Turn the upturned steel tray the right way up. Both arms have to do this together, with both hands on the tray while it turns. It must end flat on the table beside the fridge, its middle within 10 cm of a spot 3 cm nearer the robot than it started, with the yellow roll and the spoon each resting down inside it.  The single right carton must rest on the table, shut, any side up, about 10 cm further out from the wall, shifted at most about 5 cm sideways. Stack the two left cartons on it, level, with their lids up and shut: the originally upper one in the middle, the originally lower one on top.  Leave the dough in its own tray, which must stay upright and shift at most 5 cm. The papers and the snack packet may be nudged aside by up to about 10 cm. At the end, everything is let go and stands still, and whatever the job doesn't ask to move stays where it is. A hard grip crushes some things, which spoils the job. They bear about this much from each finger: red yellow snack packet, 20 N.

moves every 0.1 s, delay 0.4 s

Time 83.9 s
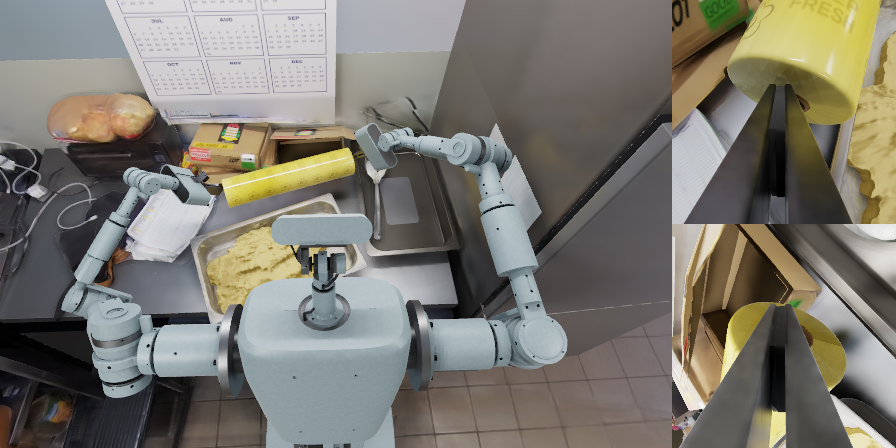C558 R522773495458579545554562443000e587661395 L406770451549577541564500423000e337742343

R507499497499503500500 L515499495
R508500496499503499500 L516499494
R508500497499503499500 L515499494501502499500
R508500497499503500500 L515499495
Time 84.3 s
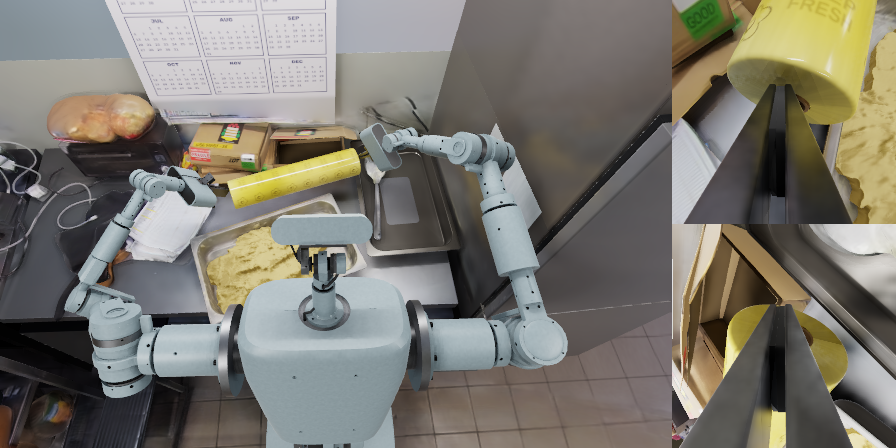C558 R526773494461579546552561440000e587658394 L410770450550576541563500422000e338743343

R508499497499503500500 L515499495
R508499496499503499500 L515499495500501498500
R507499497499503500500 L515500495
R502500498e503499500 L509500497
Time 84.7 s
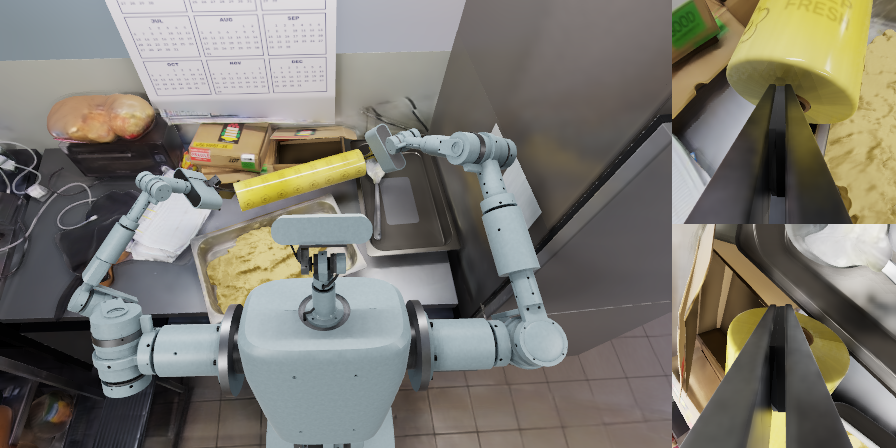C558 R531773493464581547549559436000e587655393 L416770448551576540561500421000e340744344

R501500498500501500500 L509499497501502499500
R504500498500502500500 L511500496
R504500498499502500500 L511499496
R503500498 L510499496
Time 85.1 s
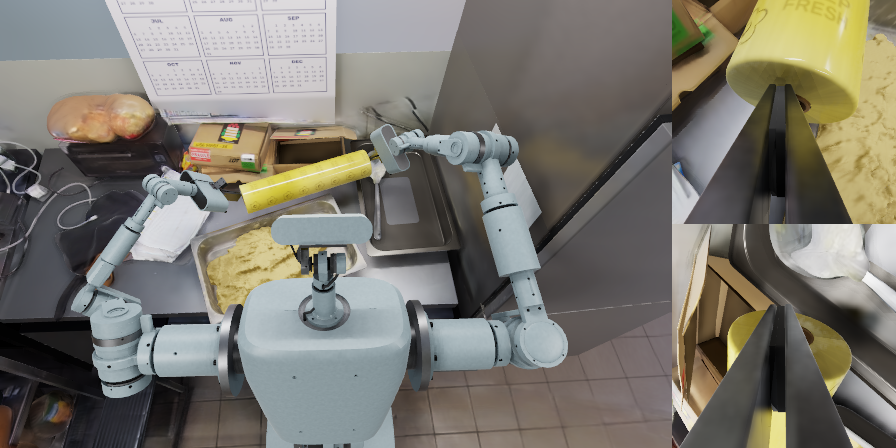C558 R536773492467582547547558433000e586652392 L421771446553575540561500420000e341745344

R503500498500501500500 L510499497
R502500498500502500500 L509499497500501499500
R501500498 L508499497
R500500498499501500500 L507499498
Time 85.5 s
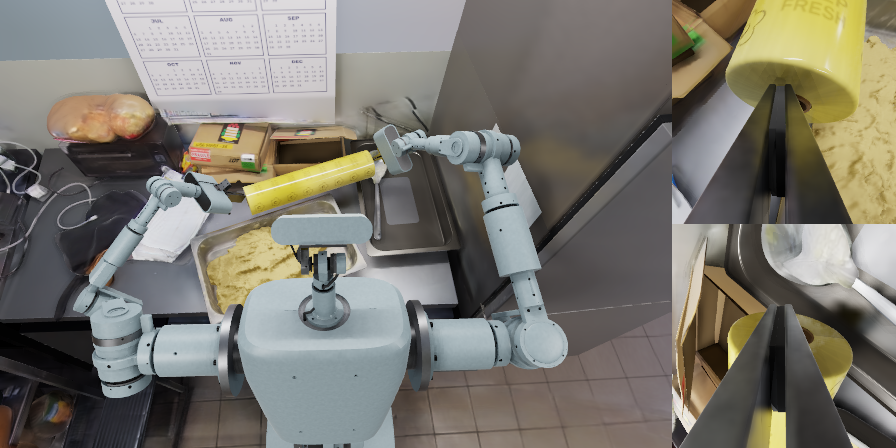C558 R539774492469582548545557431000e587651392 L424771445553575540560500420000e342746344

R501500499 L507499498
R500499499 L507499498501501499500
R500499499500501500500 L507499499
R499500499 L505499499
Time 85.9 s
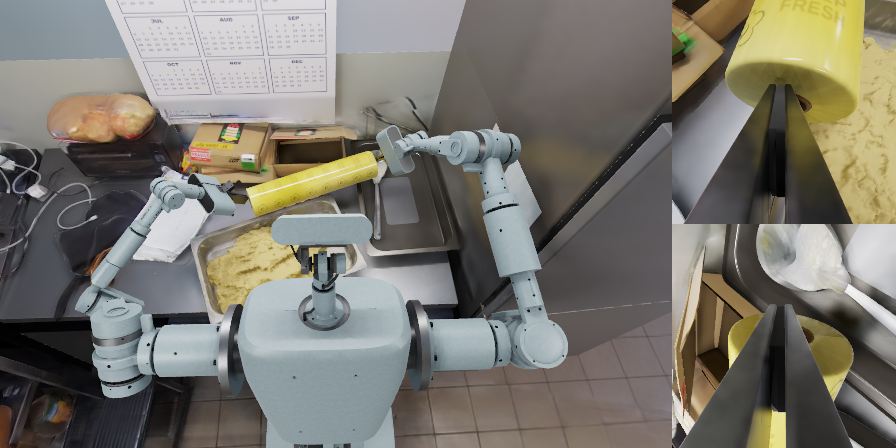C558 R541774491471583548543556429000e586650391 L427772444554575539559500419000e343747344

R498500498e504500500 L505499498
R499500498e505500500 L505499498
R499499499 L505499499
R498499499500501501500 L505499499
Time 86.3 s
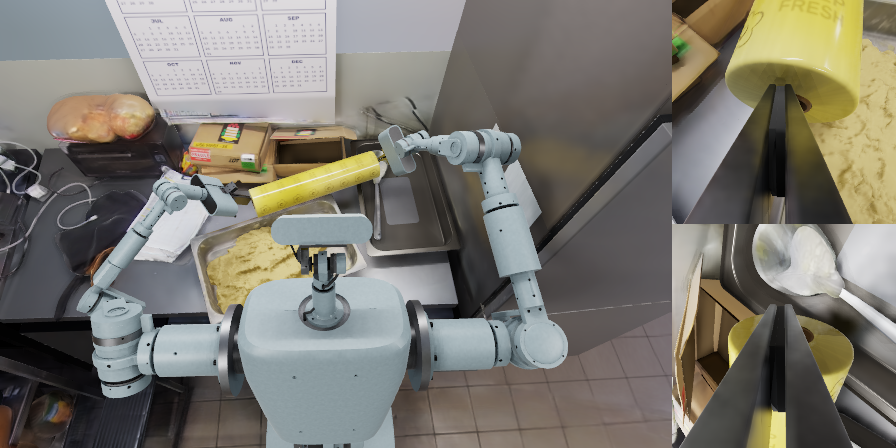C558 R543774491472583548542556429000e587650391 L429772443554574539558500419000e343747344

R498500499 L504498499
R498500499 L504498499
R498499499 L504499499500501499500
R498500499500500500500 L504499499
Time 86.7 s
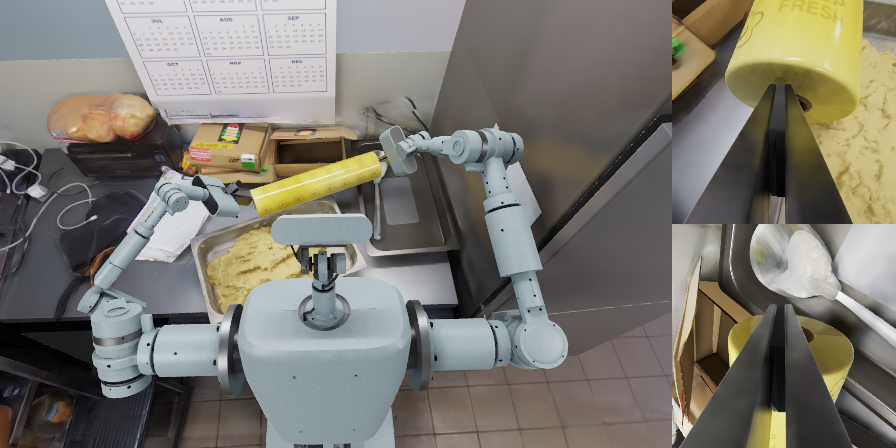C558 R544774491472583548541556428000e587650391 L430772442554574539558500419000e344748344

R498500499 L504498499
R498499499 L505498499
R498499499500500500500 L505499499
R498500500 L504499499
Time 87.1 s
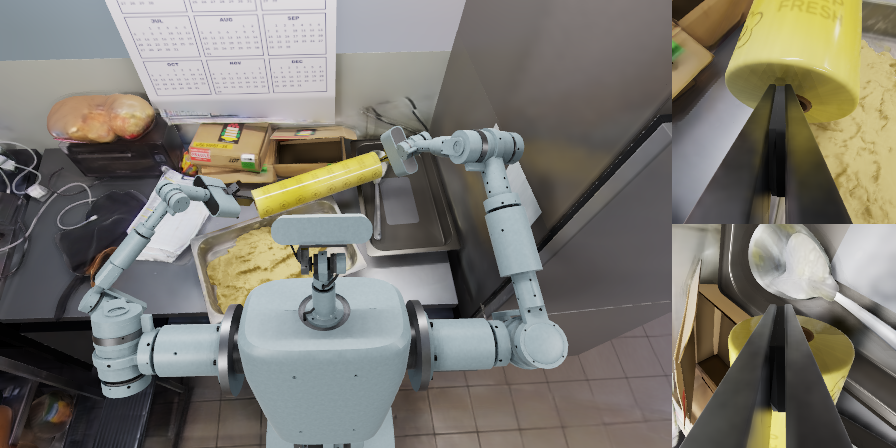C558 R545774490473583548541556428000e587649391 L431772442555574539558500418000e344748344

R498500499500501500500 L504499499
R497499499 L503498500
R496499499e505502501 L503498500
R496500500e507502501 L503498500
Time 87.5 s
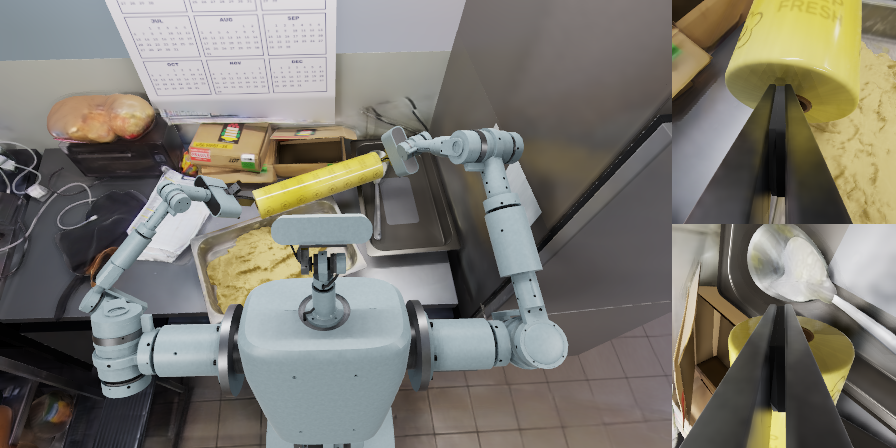C558 R546774490473583548541555428000e587649391 L432772442555574539558500418000e344748344

R496500499 L502498500
R496500499 L502498500
R496499500 L502499500
R496499500 L502499500
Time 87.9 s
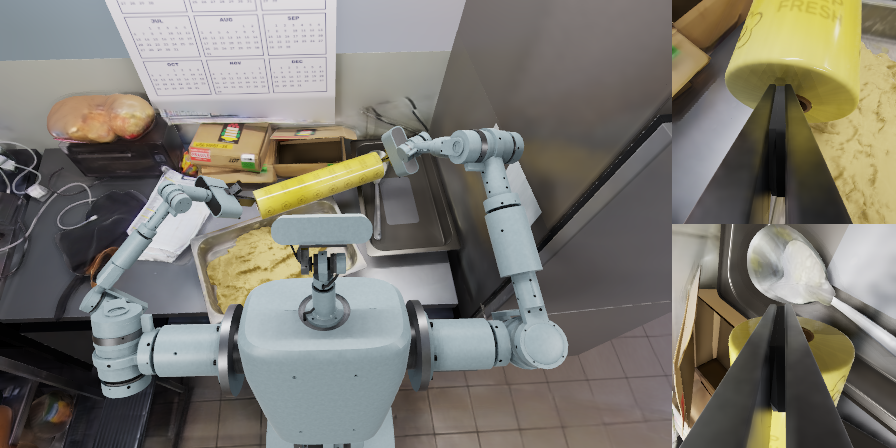C558 R546774490474583549541555427000e587649391 L432772442555574539558500418000e344748345

R496499500 L502498500
R501500498499501501500 L507499498500501499500
R506500497499502501500 L513499495
R508500498499503500500 L515499494501502499500
R508500498499503500500 L515500495
R508500498499503500500 L515500495
R509501497499503500500 L515500495500501498500
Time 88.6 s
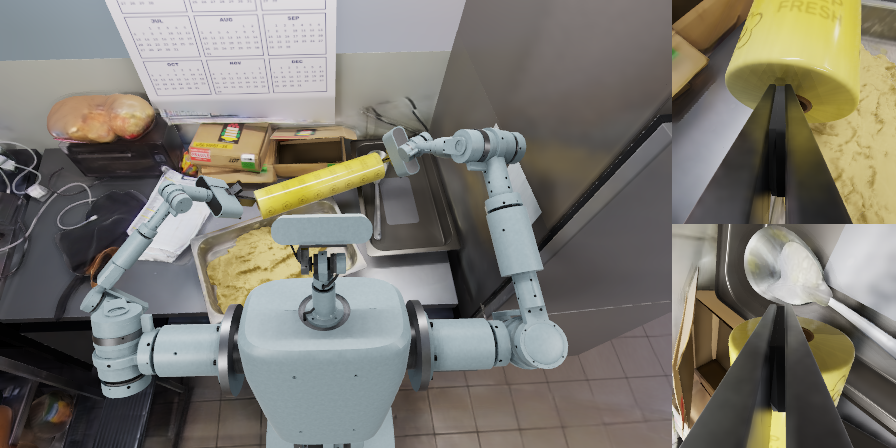C558 R548775490475584548540554426000e588649391 L434772441555574539557500418000e345749345

R509501497499503500500 L516500494
R508501497499503500500 L515500494501502499500
R508500498499503500500 L515499495
R508500498499503500500 L514500495
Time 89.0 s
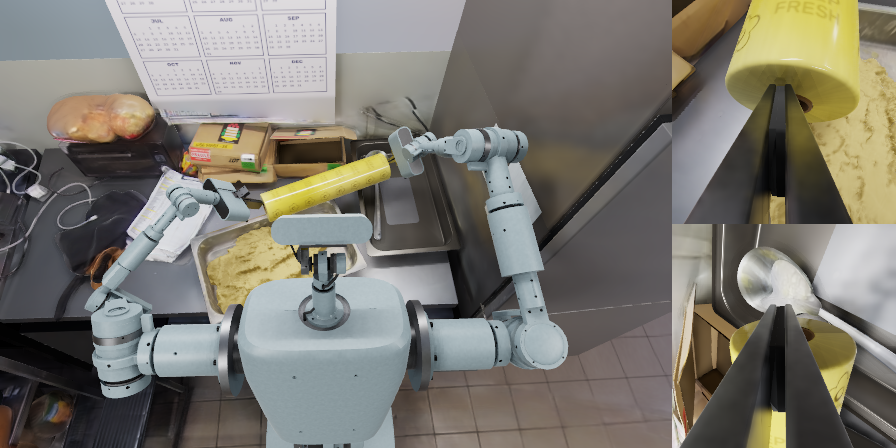C558 R553775489478585548536553423000e589647390 L440773439557573538555500417000e347750345

R508500498499503500500 L515500495500501499500
R508501498499504500500 L515499495
R509501498499504501500 L515499495500502499500
R509501498499503501500e505499500 L515499495
